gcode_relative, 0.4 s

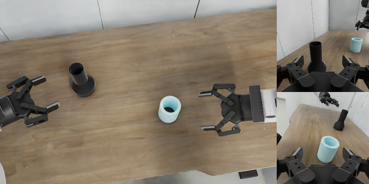R 399 -174 111, 17 91 -38, 97 -9 22, 85. L 515 253 133, 41 -89 -20, -91 -41 -2, 85. Camera 173 46 848, 39 -6 -92, -14 -99 0

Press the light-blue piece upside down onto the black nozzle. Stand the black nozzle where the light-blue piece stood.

T1 G91 G1 X2.0 Y4.1 Z-20.8 A5.1 B3.0 C-5.6 S84.9
T2 G91 G1 X3.8 Y-2.3 Z-17.5 A-2.0 B-0.8 C4.3 S85.0
